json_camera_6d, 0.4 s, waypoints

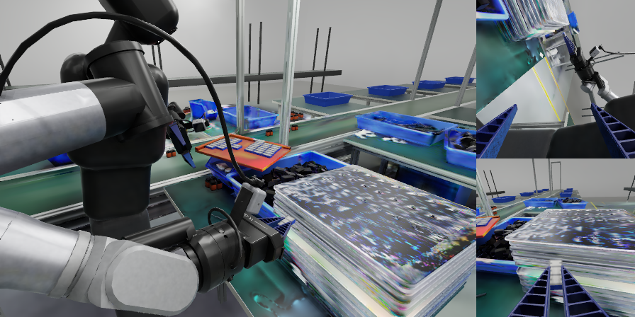R 99 134 518, 73 -17 66, 68 29 -67, 17. L -155 -11 779, 53 56 -63, -15 -67 -73, 103. Camera 556, 0 -92 -40
{"right": {"position": [0.099, 0.134, 0.518], "rotation": [0.077, -0.941, -0.331, 0.682, 0.292, -0.671], "gripper": 0.017}, "left": {"position": [-0.155, -0.011, 0.779], "rotation": [0.832, -0.485, 0.269, -0.155, -0.669, -0.727], "gripper": 0.103}}

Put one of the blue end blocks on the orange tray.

{"right": {"position": [0.026, 0.098, 0.609], "rotation": [0.029, -0.945, -0.326, 0.944, 0.134, -0.303], "gripper": 0.002}, "left": {"position": [-0.155, -0.011, 0.779], "rotation": [0.832, -0.484, 0.270, -0.153, -0.669, -0.727], "gripper": 0.103}}
